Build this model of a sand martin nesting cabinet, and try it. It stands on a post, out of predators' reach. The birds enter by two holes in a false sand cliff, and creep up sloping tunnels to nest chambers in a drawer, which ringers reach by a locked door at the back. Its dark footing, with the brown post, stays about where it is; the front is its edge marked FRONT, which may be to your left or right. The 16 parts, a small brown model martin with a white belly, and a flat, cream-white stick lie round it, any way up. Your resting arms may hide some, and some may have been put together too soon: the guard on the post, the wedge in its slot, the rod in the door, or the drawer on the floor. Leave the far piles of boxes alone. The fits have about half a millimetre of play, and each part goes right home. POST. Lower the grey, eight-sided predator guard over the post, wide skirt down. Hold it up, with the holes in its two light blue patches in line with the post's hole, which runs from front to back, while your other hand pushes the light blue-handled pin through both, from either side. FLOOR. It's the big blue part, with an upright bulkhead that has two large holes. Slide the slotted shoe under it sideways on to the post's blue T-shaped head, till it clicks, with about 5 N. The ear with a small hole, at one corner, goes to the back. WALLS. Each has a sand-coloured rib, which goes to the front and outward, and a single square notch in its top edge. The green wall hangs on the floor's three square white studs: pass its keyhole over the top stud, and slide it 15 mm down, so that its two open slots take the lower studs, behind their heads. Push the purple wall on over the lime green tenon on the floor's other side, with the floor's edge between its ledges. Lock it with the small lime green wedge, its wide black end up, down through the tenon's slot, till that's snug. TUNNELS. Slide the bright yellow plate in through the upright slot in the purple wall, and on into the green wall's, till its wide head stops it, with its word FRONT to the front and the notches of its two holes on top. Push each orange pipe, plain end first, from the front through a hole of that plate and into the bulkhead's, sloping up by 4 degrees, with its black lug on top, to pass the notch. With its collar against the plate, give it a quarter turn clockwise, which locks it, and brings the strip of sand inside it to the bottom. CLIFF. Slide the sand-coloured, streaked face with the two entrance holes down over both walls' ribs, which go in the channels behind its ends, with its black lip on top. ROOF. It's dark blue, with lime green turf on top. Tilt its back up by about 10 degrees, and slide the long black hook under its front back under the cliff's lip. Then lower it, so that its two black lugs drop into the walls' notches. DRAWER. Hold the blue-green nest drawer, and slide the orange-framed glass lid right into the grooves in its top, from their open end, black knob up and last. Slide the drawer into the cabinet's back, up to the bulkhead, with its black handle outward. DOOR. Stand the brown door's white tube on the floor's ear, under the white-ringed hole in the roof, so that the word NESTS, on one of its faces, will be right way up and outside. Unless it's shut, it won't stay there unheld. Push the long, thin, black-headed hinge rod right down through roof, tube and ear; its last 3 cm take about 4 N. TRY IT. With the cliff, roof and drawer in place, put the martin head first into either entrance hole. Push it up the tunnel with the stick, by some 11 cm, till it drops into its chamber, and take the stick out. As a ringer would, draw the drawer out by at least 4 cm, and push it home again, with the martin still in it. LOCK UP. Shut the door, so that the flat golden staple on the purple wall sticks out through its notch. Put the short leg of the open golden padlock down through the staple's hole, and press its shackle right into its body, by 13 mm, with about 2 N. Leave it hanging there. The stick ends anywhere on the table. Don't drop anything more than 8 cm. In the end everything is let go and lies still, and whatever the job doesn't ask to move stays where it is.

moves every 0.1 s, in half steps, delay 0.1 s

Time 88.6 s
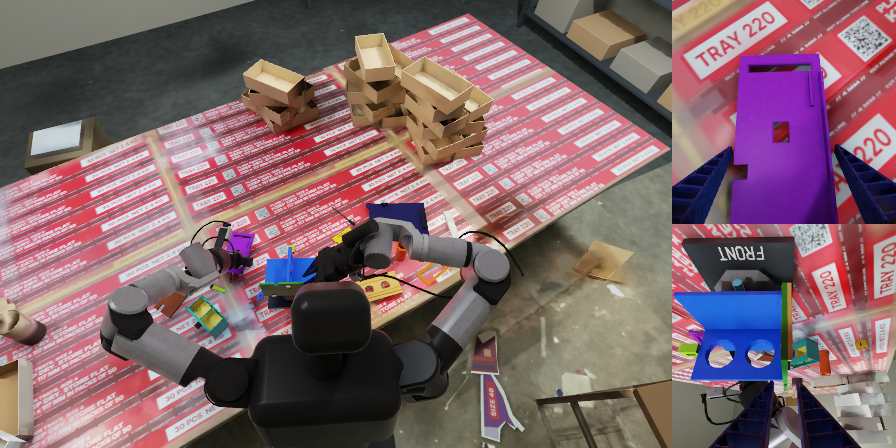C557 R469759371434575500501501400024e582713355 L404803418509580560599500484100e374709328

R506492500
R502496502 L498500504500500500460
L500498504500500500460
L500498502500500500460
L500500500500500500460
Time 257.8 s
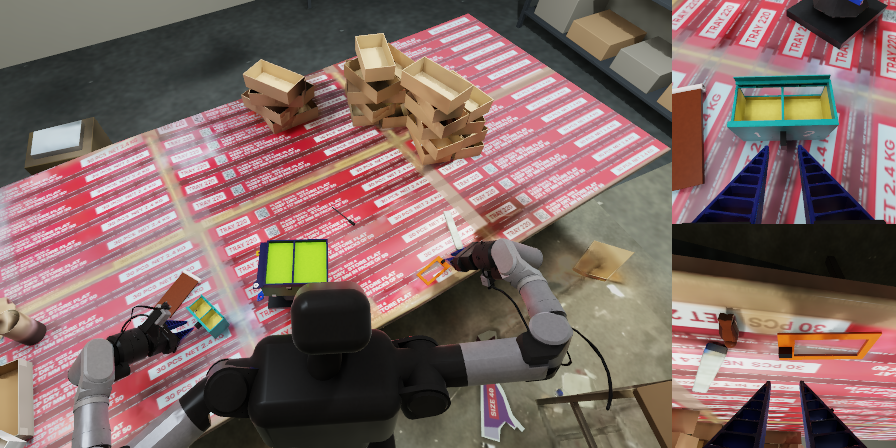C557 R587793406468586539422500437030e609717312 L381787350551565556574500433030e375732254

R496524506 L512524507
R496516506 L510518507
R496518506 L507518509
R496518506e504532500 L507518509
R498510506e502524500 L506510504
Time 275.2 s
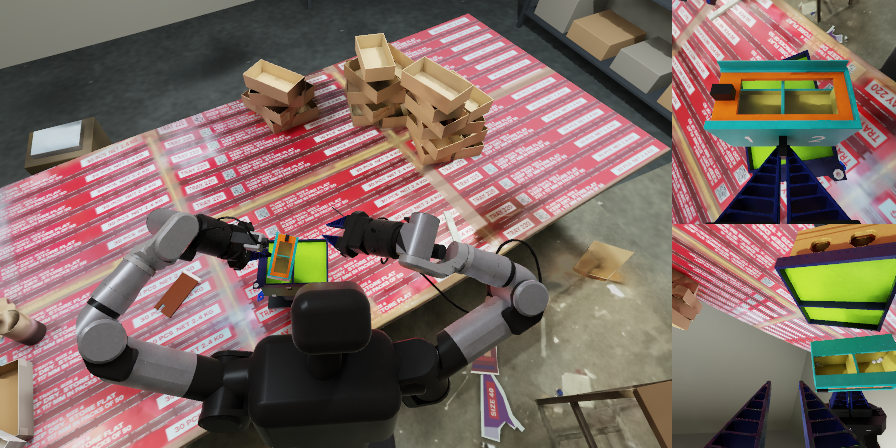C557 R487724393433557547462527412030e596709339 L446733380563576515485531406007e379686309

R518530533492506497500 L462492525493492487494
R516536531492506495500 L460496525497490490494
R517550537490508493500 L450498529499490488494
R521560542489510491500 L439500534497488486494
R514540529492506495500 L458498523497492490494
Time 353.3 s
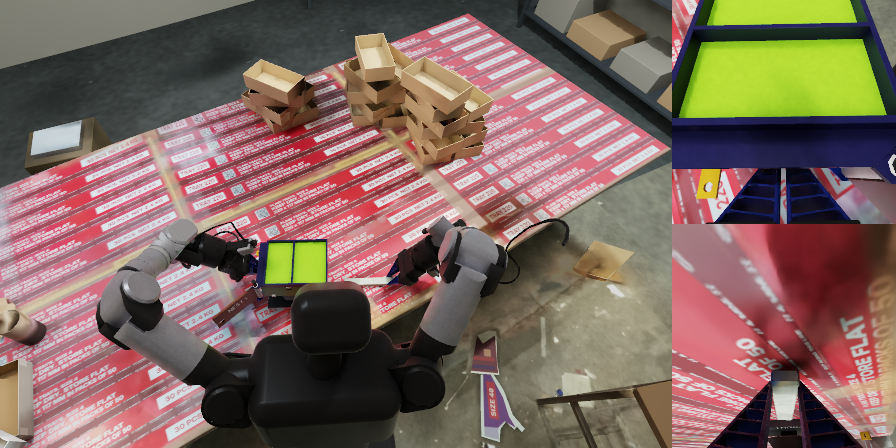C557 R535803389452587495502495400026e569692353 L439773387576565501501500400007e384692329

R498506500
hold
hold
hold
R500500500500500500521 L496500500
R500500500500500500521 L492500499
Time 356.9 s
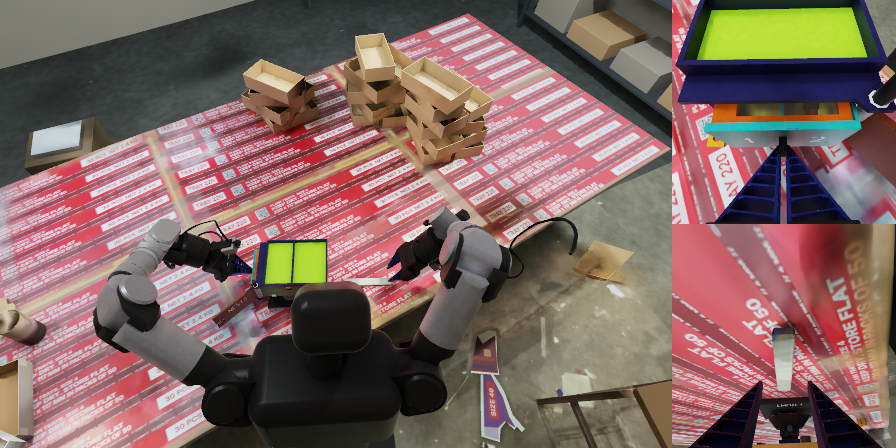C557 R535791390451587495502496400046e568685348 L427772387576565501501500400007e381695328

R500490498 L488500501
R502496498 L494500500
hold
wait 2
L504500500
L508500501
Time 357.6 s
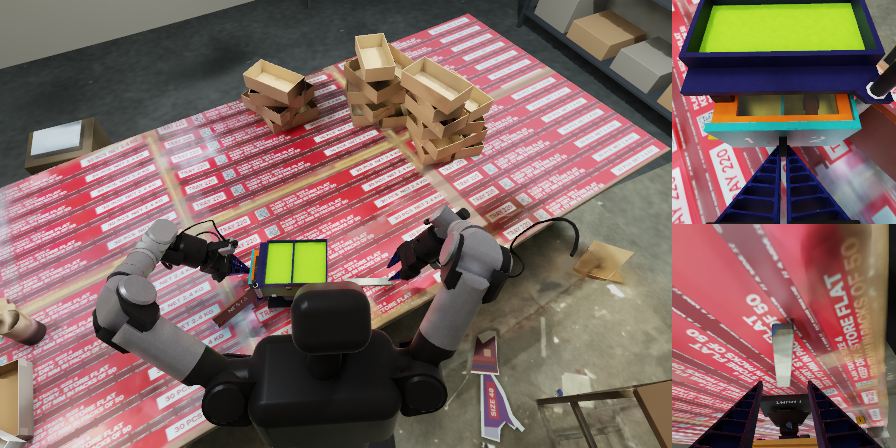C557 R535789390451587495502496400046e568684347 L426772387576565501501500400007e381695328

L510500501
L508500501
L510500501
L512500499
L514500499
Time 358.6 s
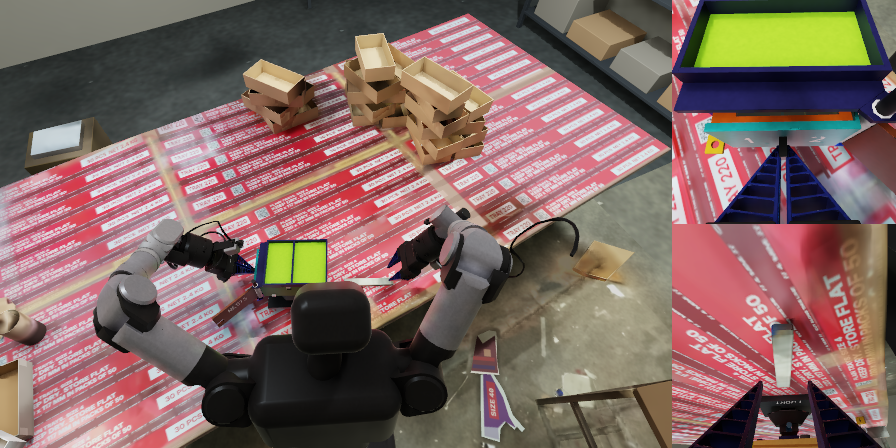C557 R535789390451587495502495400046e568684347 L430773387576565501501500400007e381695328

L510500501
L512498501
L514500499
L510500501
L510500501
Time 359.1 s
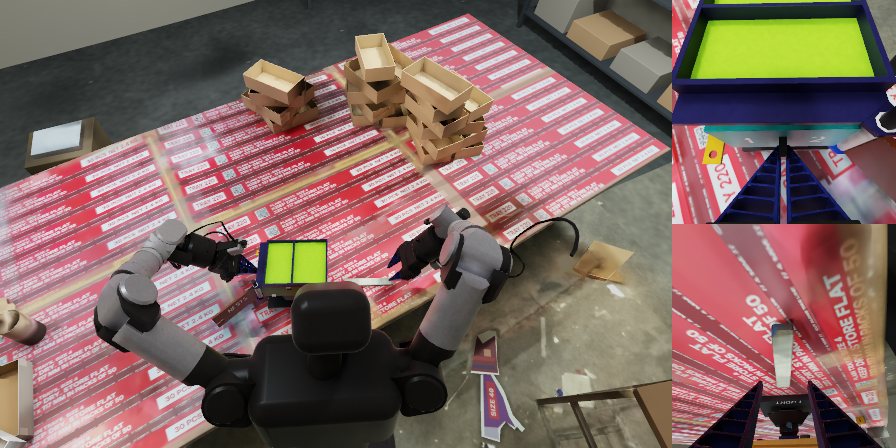C557 R535789390451587495502495400046e568684347 L432773387576565501501500400007e382694328

L512498501
L512500499
L510500501
L510500501
L512498501
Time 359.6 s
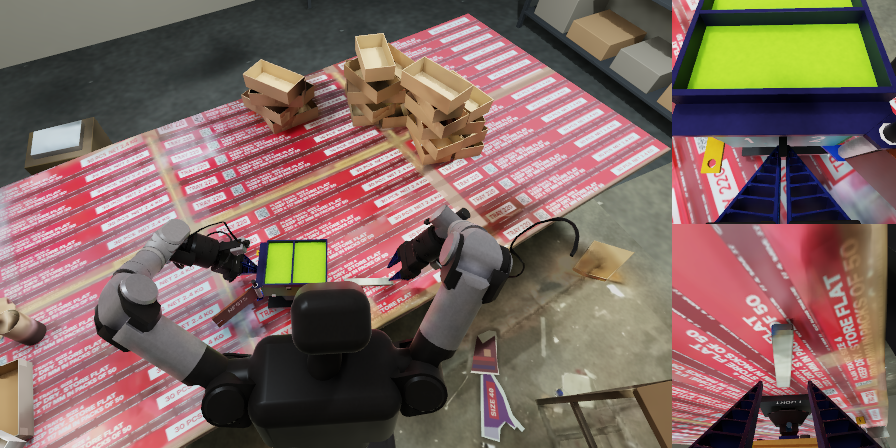C557 R535789390451587495502495400046e568684347 L434773387576565501501500400007e382694329

L512498501
L510500501
L510500501
L512500501
L514498501
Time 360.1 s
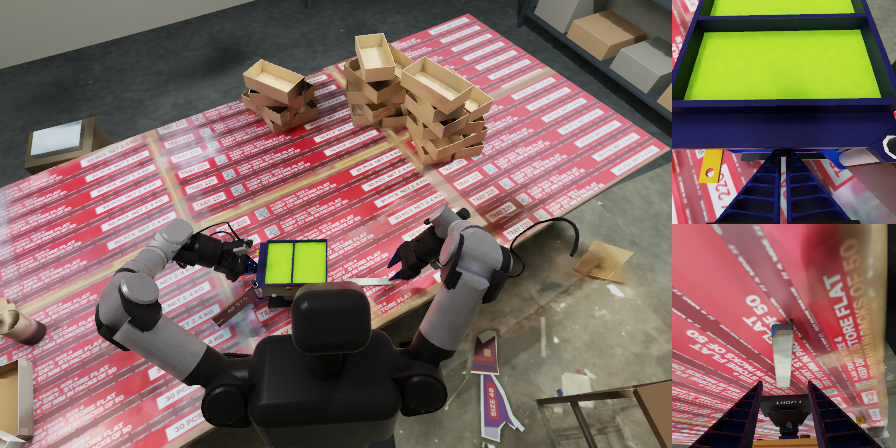C557 R535789390451587495502495400046e568684347 L436773387576565501501500400007e383693329

L510498501
L510500501
L512500501
L512500499
L512500499
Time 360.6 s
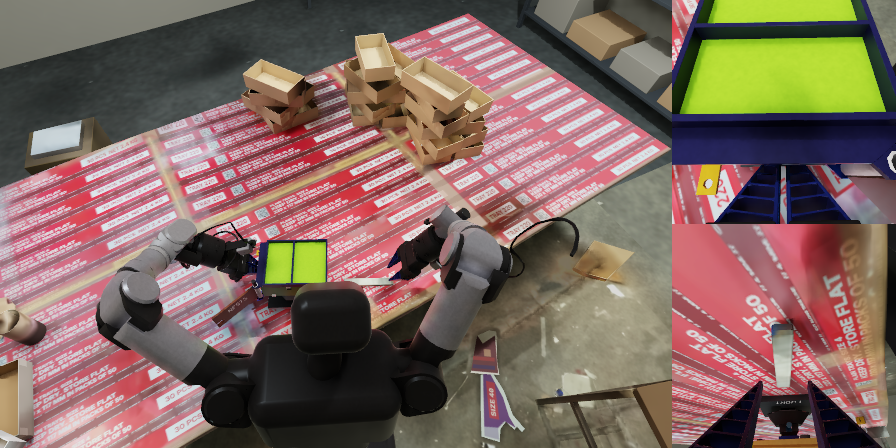C557 R535789390451587495502495400046e568684347 L439773387576565501501500400007e383693329

L508498501
L500500500
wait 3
L500500500500500500514
L500500500500500500514
L500500500500500500510
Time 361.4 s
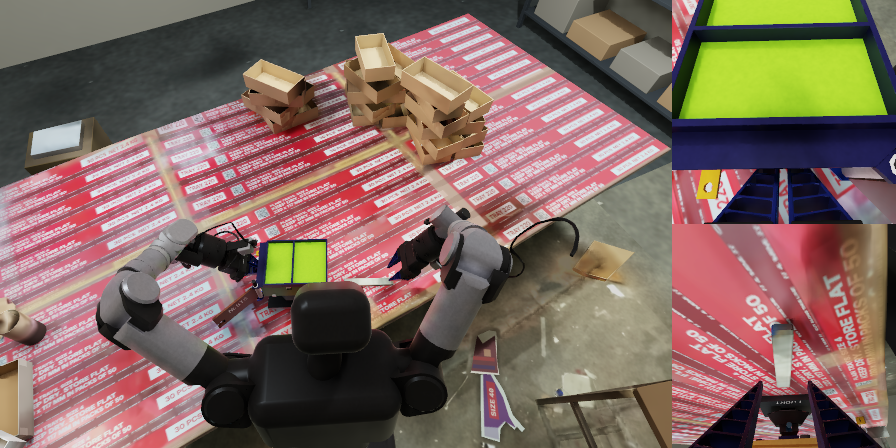C557 R535789390451587495502495400046e568684347 L439773387576565501501500400013e383693329

hold
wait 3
L488488499
L474476500
L448462494502496502500
L431454485504494502500
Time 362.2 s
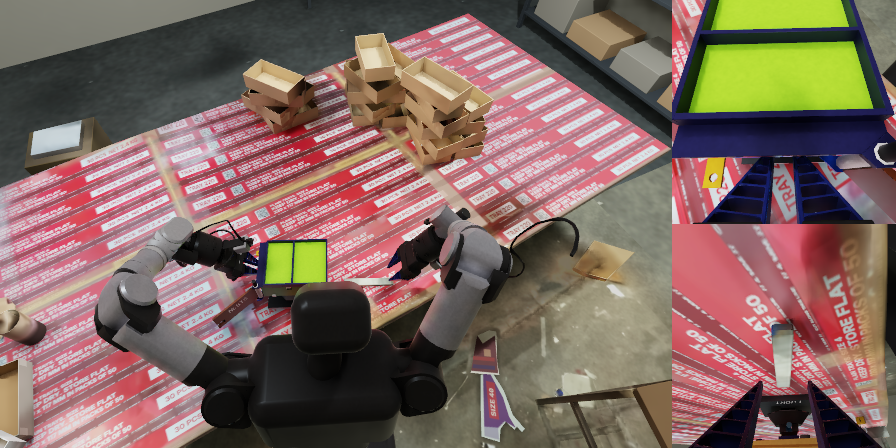C557 R535789390451587495502495400046e568684347 L435769386576565501501500400019e382693326

L442464466504492502480
L457476451502490504480
L470480440502492502493
L485484461
L497482458500502500500e495498458
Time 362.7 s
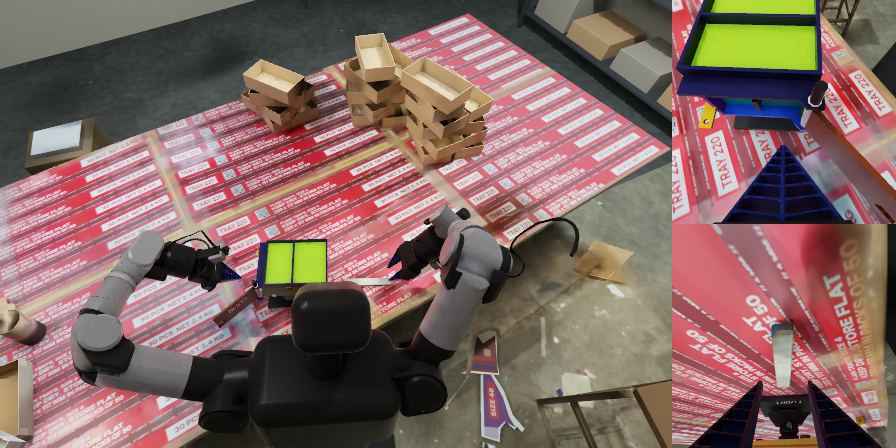C557 R535789390451587495502495400046e568684347 L422762376573568507509501400000e372696307

L492480441496502504500e527444458
L487480427494502506500
L487488451496500506500
L491492451499500508500
L492490437505500512500
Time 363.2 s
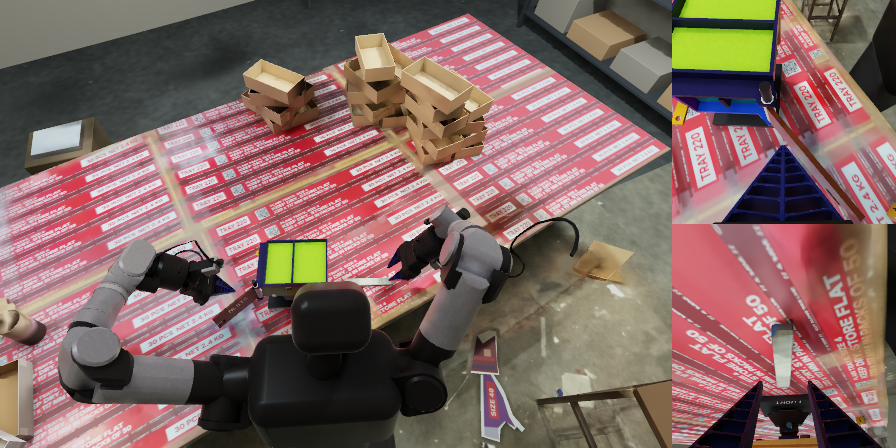C557 R535789390451587495502495400046e568684347 L420758362571571504507499400000e377688297

L491490429505500514500
L495494452501500508500
L497512456507498515500
L494528445514498525500
L499546460509498517500
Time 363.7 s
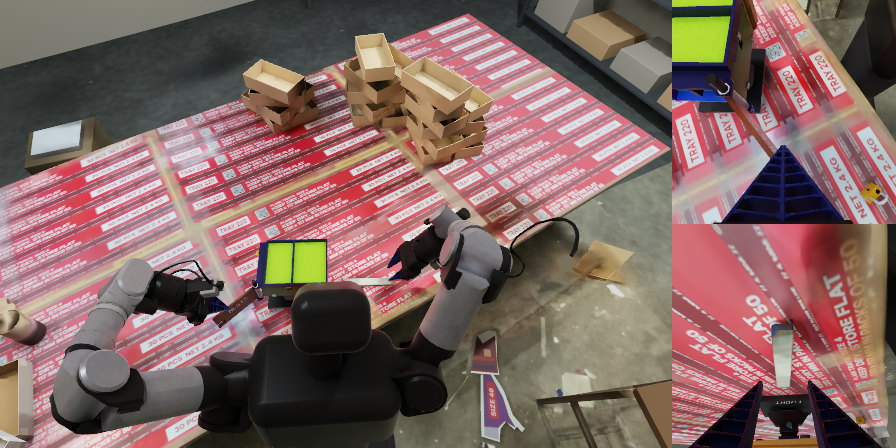C557 R535789390451587495502495400046e568684347 L418758349560579510507507401000e387677284

L503556484
L494536504
L483512517e488502527
L470502534e484504535
L463500542
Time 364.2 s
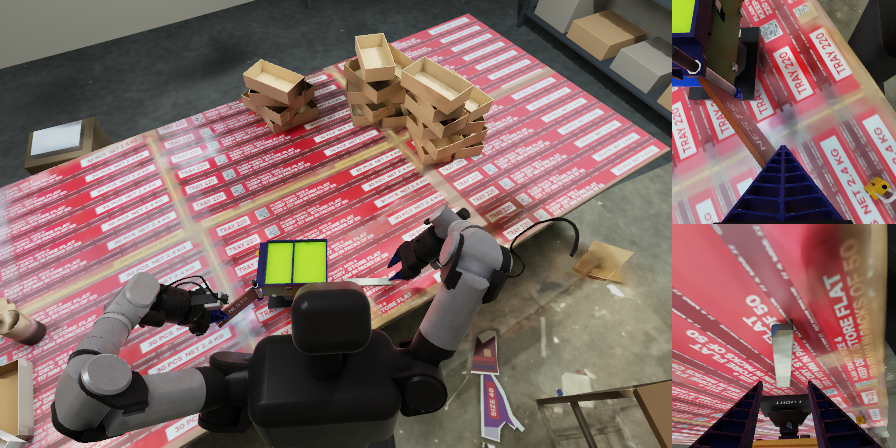C557 R535789390451587495502495400046e568684347 L415766348557582512507510401000e389677282

L463500547
L466500552
L472502556
L478502559
L486500561
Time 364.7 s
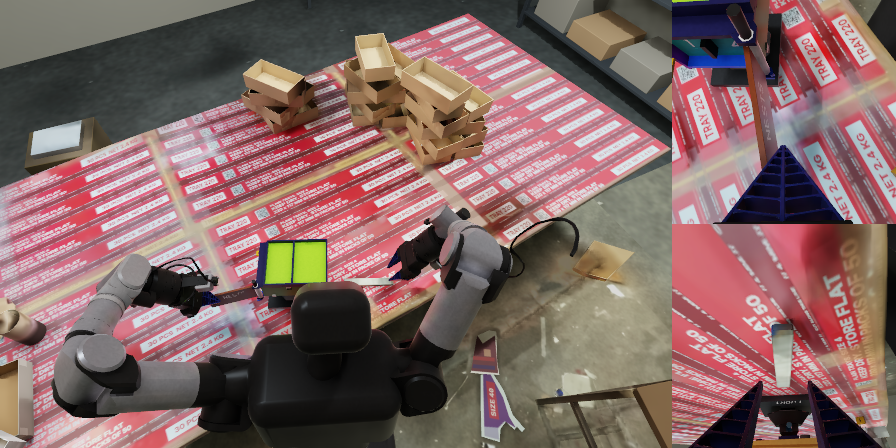C557 R535789390451587495502495400046e568684347 L407766361556582512508510401000e381682293

L492500562
L500500562
L506500561
L516498559e496516552
L520500558e514498557
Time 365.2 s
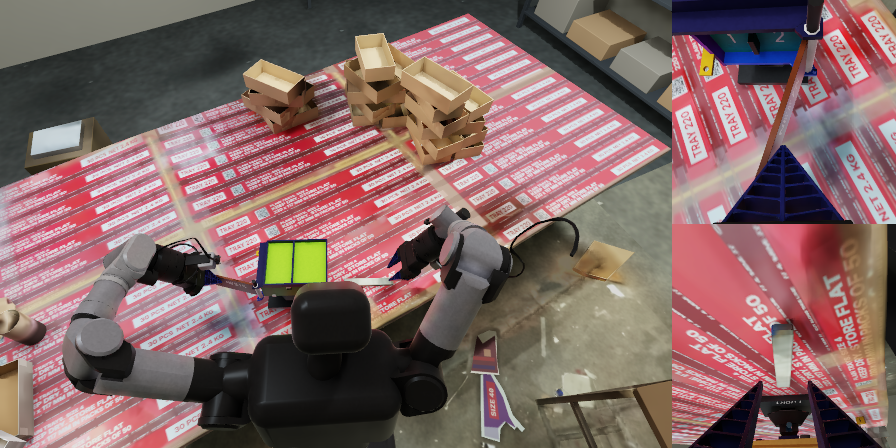C557 R535789390451587495502495400046e568684347 L407766376556582512508510401000e375690305

L526502554
L530504552
L537504547
L539504543
L536502533
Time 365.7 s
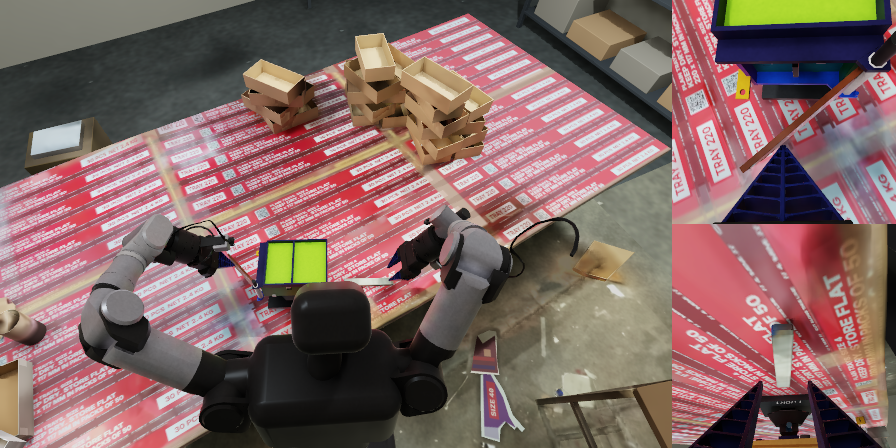C557 R535789390451587495502495400046e568684347 L416766390557582512508510401000e381688318

L530502524
L527500516
L527500514
L516500507
L514502503
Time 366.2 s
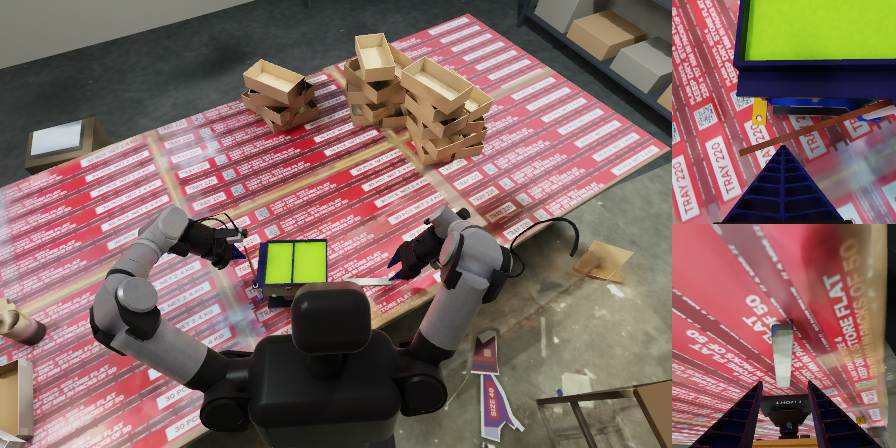C557 R535789390451587495502495400046e568684347 L423766395556582513508510401000e386686324

L516502505
L520502505
L510502503
L508500501
L510500501
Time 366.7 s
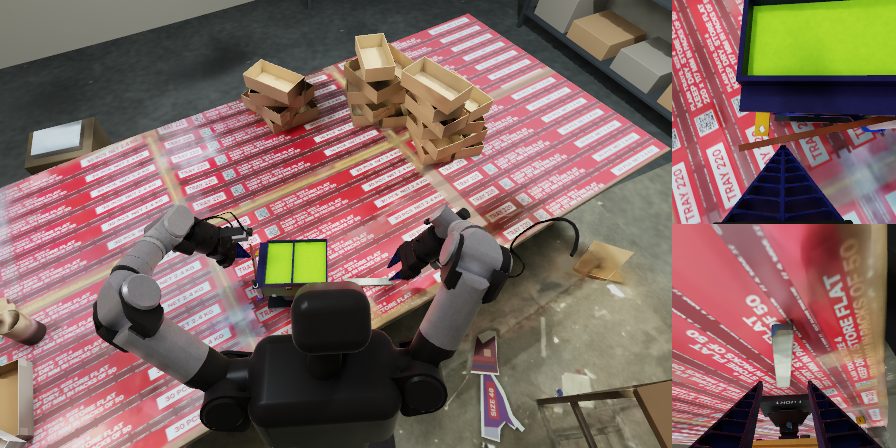C557 R535789390452587495502495400046e568684347 L426766396556582512508510401000e388685326

L512500503
L512500503
L512502503
L510502501
L504502498
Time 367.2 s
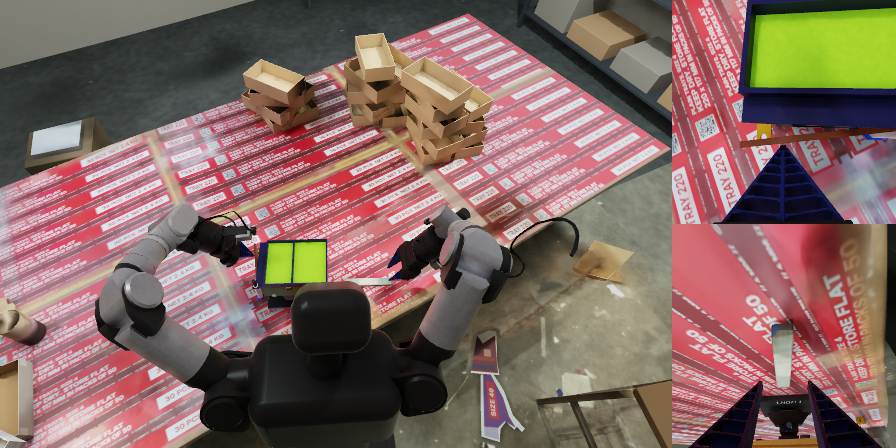C557 R535789390452587495502495400046e568684347 L429766397556582513508510401000e389685326

hold
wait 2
L504500500
L508500503
L510500501
L510500501
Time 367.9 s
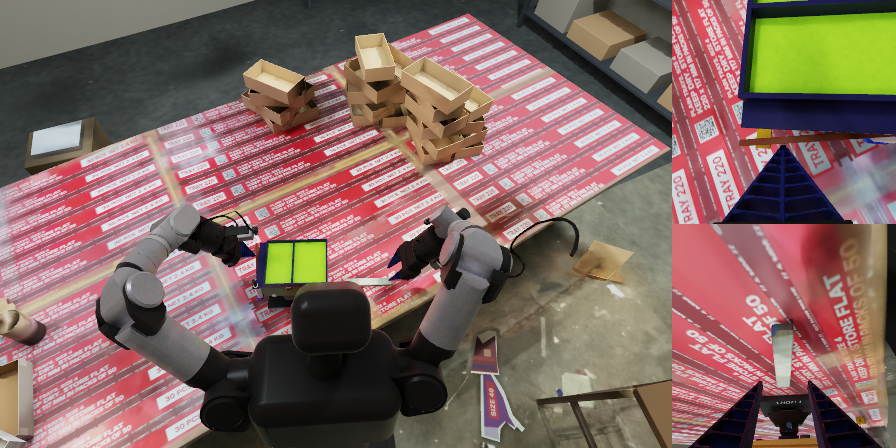C557 R535789390452587495502495400046e568684347 L430766397556582513508510401000e389684327

L510500501
L510500501
L510500501
L510500501
L508500501
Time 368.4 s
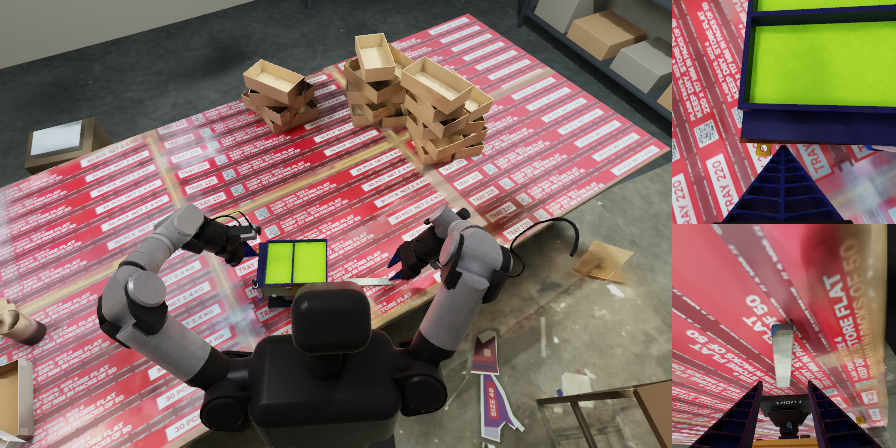C557 R535789390452587495502495400046e568684347 L432766397556582513508510401000e390684327

L508500501498502498500
L512500501
L508502503
L500500500
L500500500
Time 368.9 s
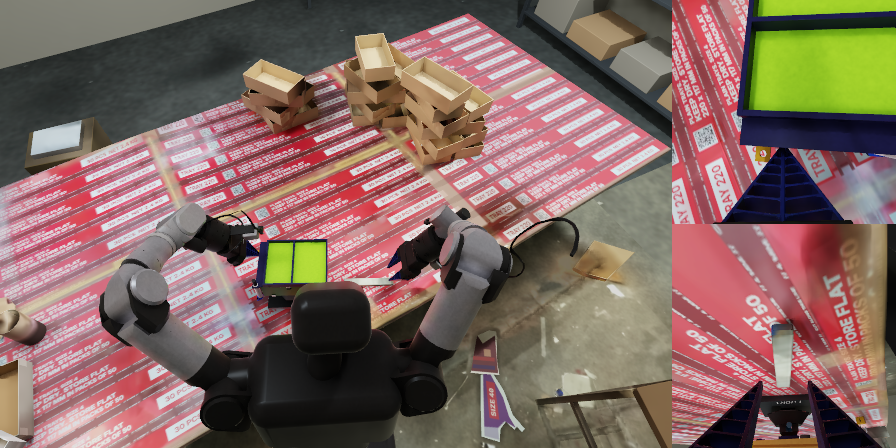C557 R535789390452587495502495400046e568684347 L434766397557581512507509401000e391684328

hold
hold
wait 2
L474490496
L446480492
L440500476500504502534
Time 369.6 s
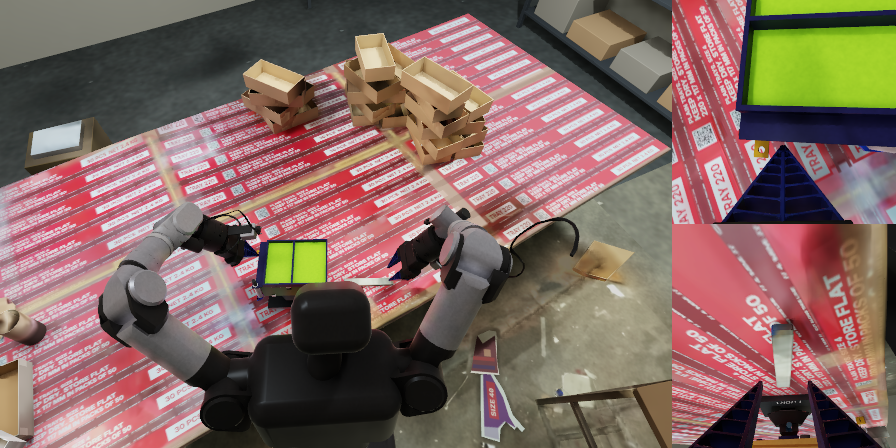C557 R535789390452587495502495400046e568684347 L431765396558581511506509401000e389685327

L453522457498510502534
L460532445496512502524
L474520464498506502506
L481522463498508500500
L475530450498512498500
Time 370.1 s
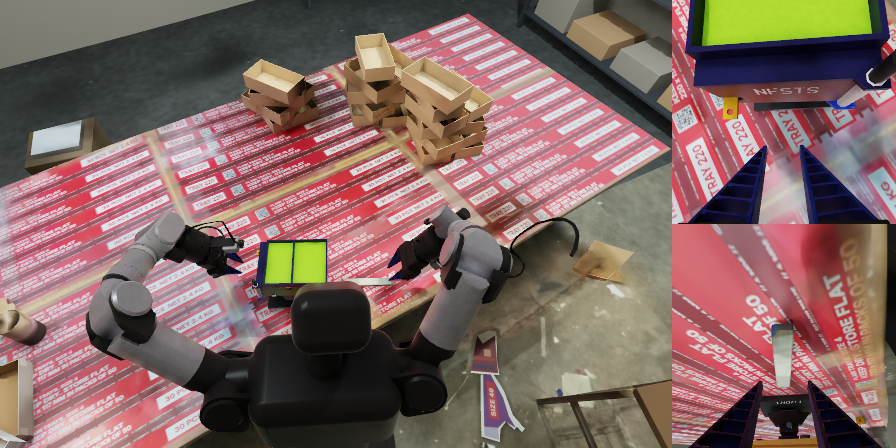C557 R535789390452587495502495400046e568684347 L420769387557582506499508400033e383688322

L470538440496512498500
L483524459498508500500
L485526459498510500500
L480532446500516498500
L476538438498516496500
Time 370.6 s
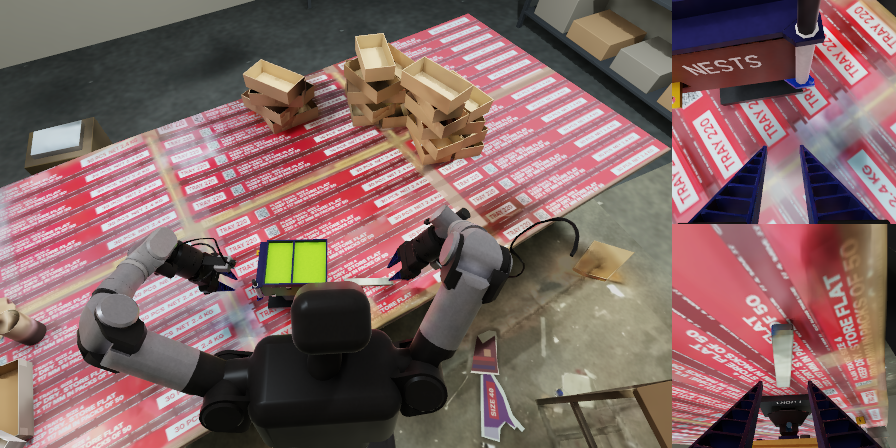C557 R535789390452587495502495400046e568684347 L414776375558581499488507401033e377692316

L487526459498510496500
L487526459500512498500
L482534449502518498500
L480540440502518496500
L487526459502512498500
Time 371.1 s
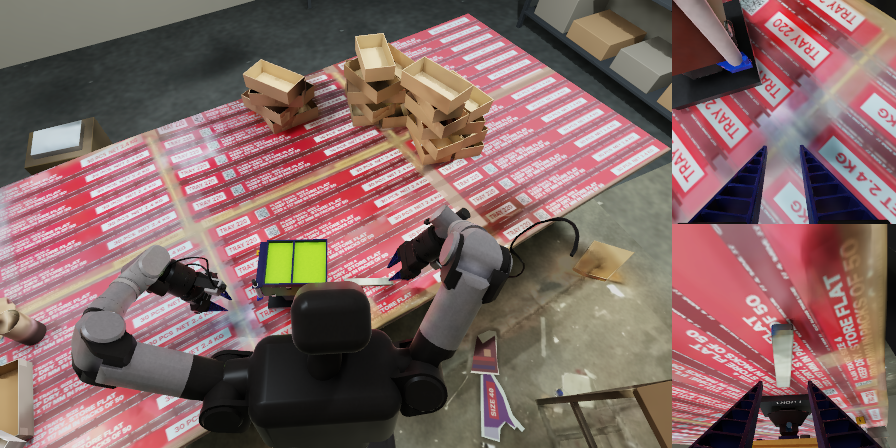C557 R535789390452587495502495400046e568684347 L409785362559580491475508404033e371698309

L487524459504514500500e503490488
L478530448506520502500e513470493
L470536438504520502500
L481524459502512502500
L479514456500512504500
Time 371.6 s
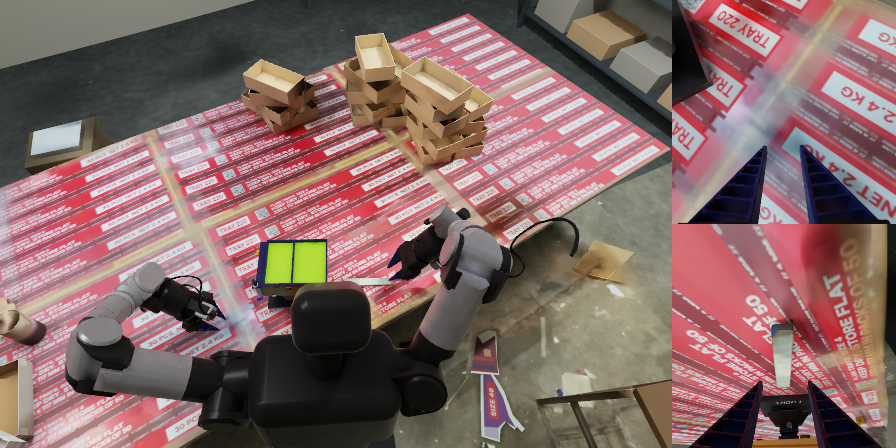C557 R535789390452587495502495400046e568684347 L404792350557581485460512409033e371697305

L474510444503522508500
L469512434501522510500
L483508459500512504500
L485498457498512506500
L480490440497520508500
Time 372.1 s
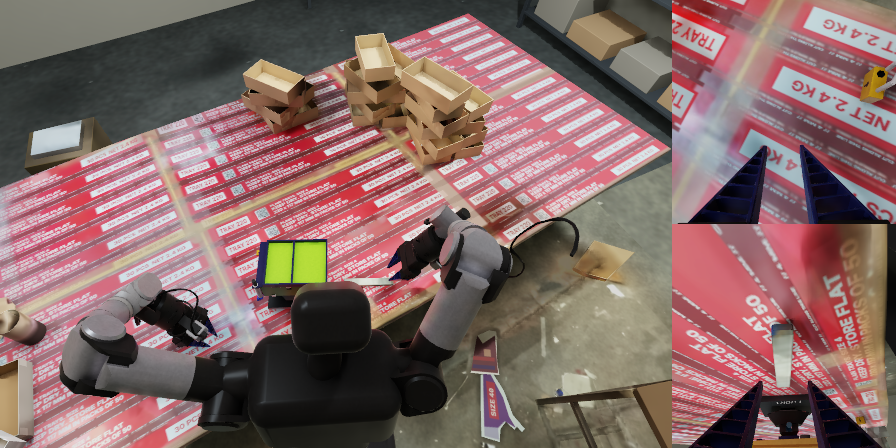C557 R535789390452587495502495400046e568684347 L398794337549584478444511418033e375689303

L479490432495520510500
L485494451496514506500
L491492461498512504500
L493490461498510504500
L495490464496508504500
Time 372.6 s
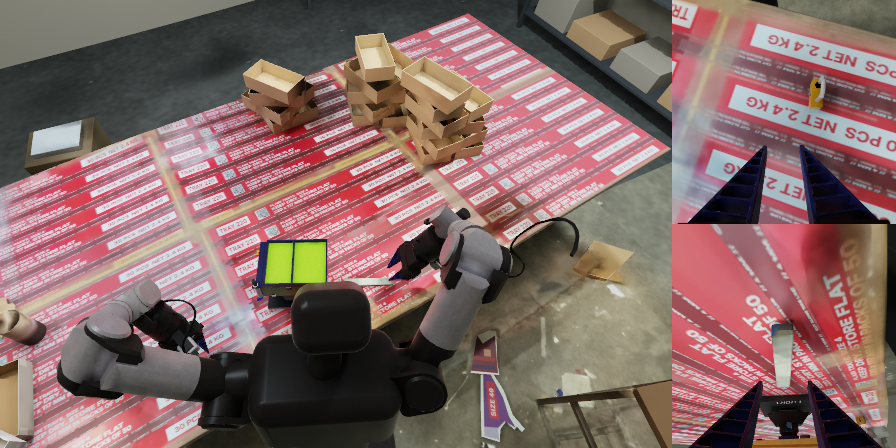C557 R535789390452587495502495400046e568684347 L394792325541586470434506425033e380683301

L496492470496508504500
L498492476498506504500
L497494480498504502500
L497496484498504502500
L497498486
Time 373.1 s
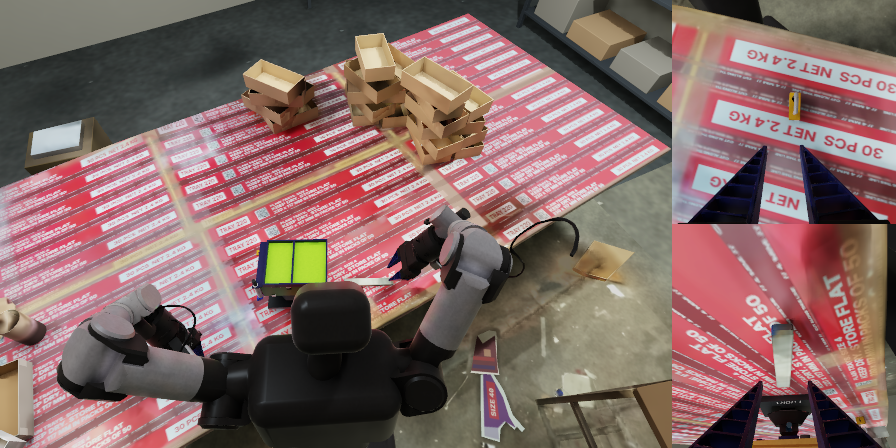C557 R535789390452587495502495400046e568684347 L393790319537587466430502429033e384679299

L499498488500504500500
L497498488500504502500
L497498488
L499498490498502502500
L500498494
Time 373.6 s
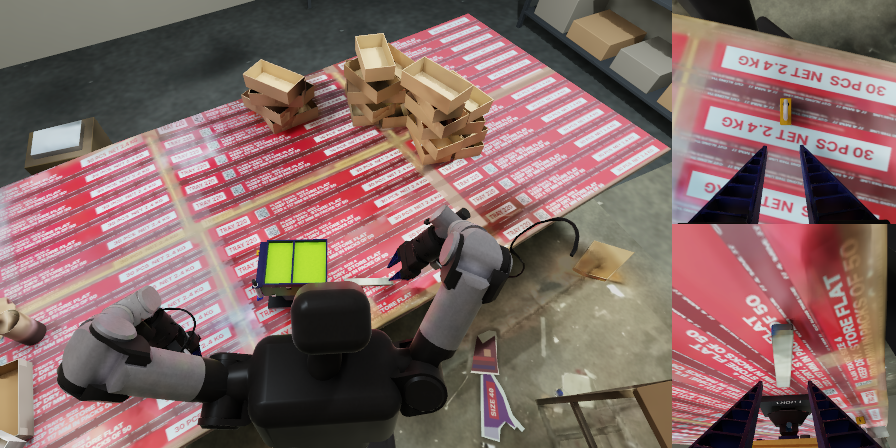C557 R535789390452587495502495400046e568684347 L392789316535587465428501431033e385678299

L500500496
hold
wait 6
L507518492500502498500
L515536485500504498500
L517534483
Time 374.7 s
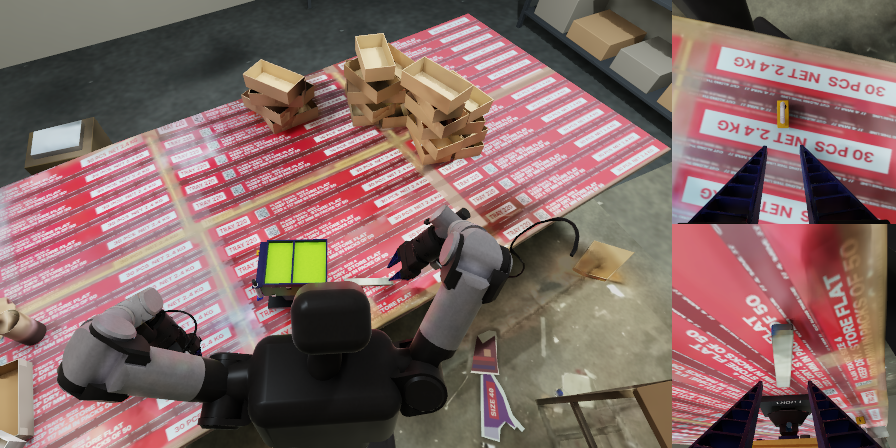C557 R535789390452587495502495400046e568684347 L393791315534587464427501432033e385678299

L515526487
L509520491
L509516491
L507516492
L507516492
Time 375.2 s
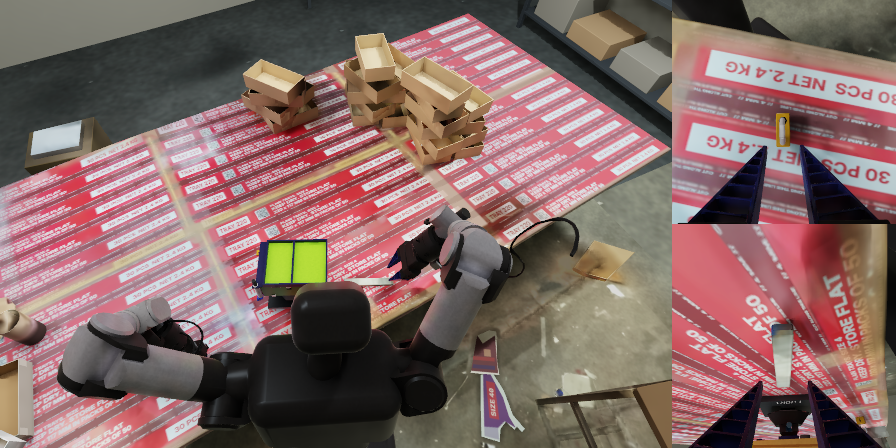C557 R535789390452587495502495400046e568684347 L396797312534587464426501432033e383681300

L507514492
L506512494
L504510494
L502504498
L502504498
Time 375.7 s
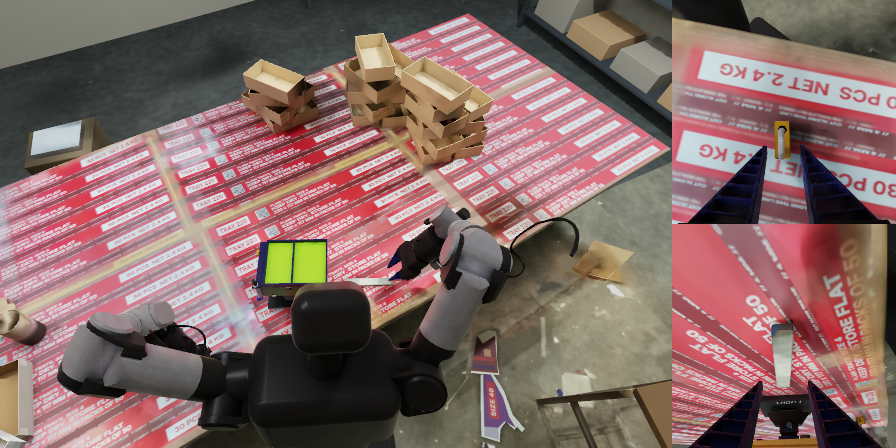C557 R535789390452587495502495400046e568684347 L397801310535586464426501432033e381682301

L504508498
L504510496
L504508496
L502504498498502500466
L502500500498502500466
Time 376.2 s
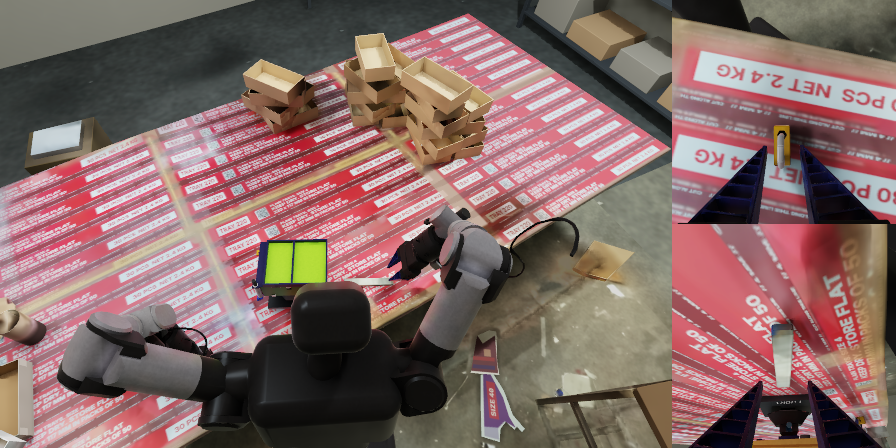C557 R535789390452587495502495400046e568684347 L398802309535586463426501432026e381683302

L500500502500500500480
L498500502502500500487
L498500502502500500487
L500500502500500502487
hold
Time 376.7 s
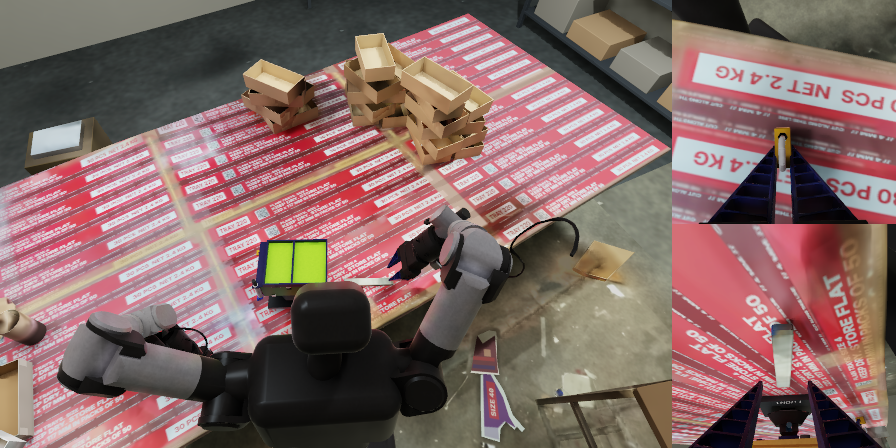C557 R535789390452587495502495400046e568684347 L398802309534586463426500433014e381683302

hold
hold
hold
L500470502
L500442504
L506440534500490500490
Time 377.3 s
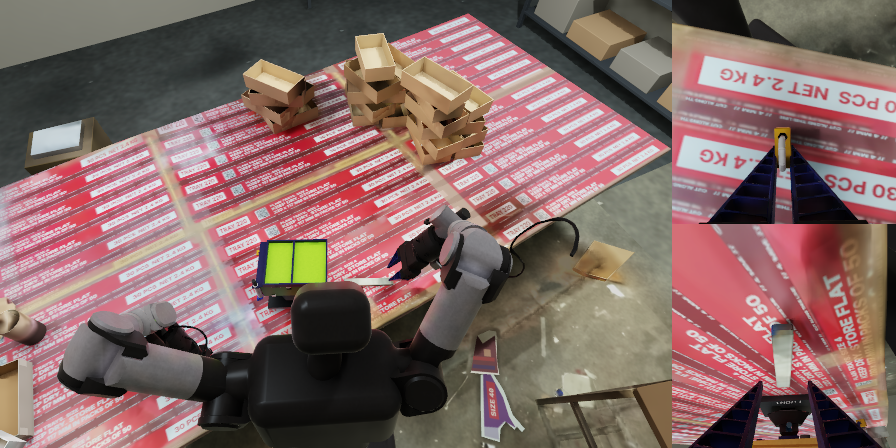C557 R535789390452587495502495400046e568684347 L398798310534586463426500433014e382681301

L514450563500482500490
L511470577502484500490
L511486575502484500490
L513492573500484500490
L507494547500490500490
